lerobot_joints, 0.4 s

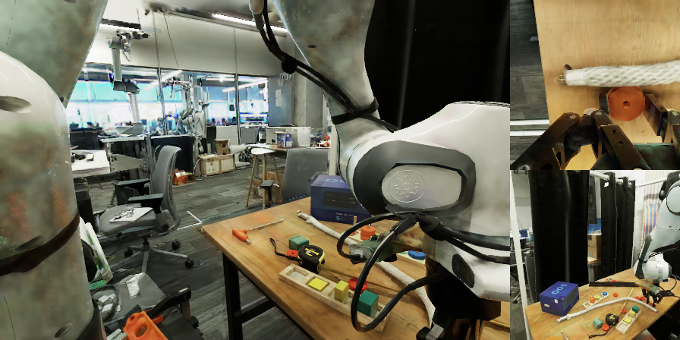R joints 0 23 -29 -140 29 158 46, 395 -259 15, 0 1 -100, 98 -17 0, 35. Camera 34 -300 355, 64 74 -21, 75 -66 -3
{"j1.pos": 0.4, "j2.pos": 23.2, "j3.pos": -29.0, "j4.pos": -140.4, "j5.pos": 28.6, "j6.pos": 158.4, "j7.pos": 45.7, "grip.pos": 43}

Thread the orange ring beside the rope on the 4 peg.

{"j1.pos": 8.6, "j2.pos": 14.6, "j3.pos": -38.6, "j4.pos": -140.9, "j5.pos": 16.7, "j6.pos": 151.2, "j7.pos": 55.0, "grip.pos": 0}
